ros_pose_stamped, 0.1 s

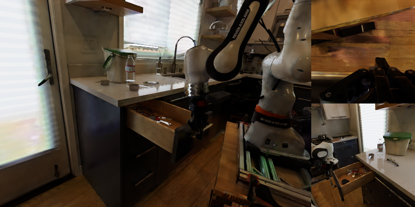R 235 179 -77, -25 6 -97, 23 97 0, 0. Camera 155 746 231, 44 -84 -32, -87 -48 7
pose: {position: {x: 0.2354, y: 0.1789, z: -0.0771}, orientation: {x: -0.116, y: -0.985, z: -0.016, w: 0.127}}
gripper: {position: 0.0000}

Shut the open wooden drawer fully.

pose: {position: {x: 0.3012, y: 0.1612, z: -0.0808}, orientation: {x: -0.125, y: -0.989, z: -0.009, w: 0.078}}
gripper: {position: 0.0003}
